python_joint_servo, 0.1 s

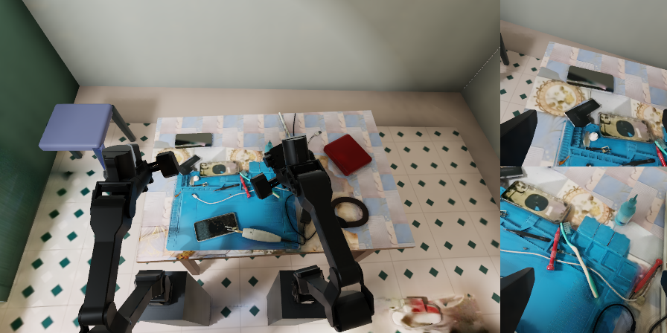R joints 14 68 69 -52 -6 -14, 303 -132 239, 58 24 -78, 47 -88 8, 86. L joints 0 57 65 -42 2 -16, 306 216 299, 83 -3 -56, 13 -96 25, 86. Camera -113 -45 979, 50 -1 -86, -1 -100 1
right.servo_j([0.238, 1.192, 1.200, -0.902, -0.098, -0.250])
right.gripper.move(0.086)
left.servo_j([0.009, 0.988, 1.134, -0.741, 0.039, -0.277])
left.gripper.move(0.086)

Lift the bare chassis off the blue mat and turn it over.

right.servo_j([0.377, 1.232, 1.174, -0.929, -0.144, -0.393])
left.servo_j([0.028, 0.867, 1.071, -0.745, 0.076, -0.425])
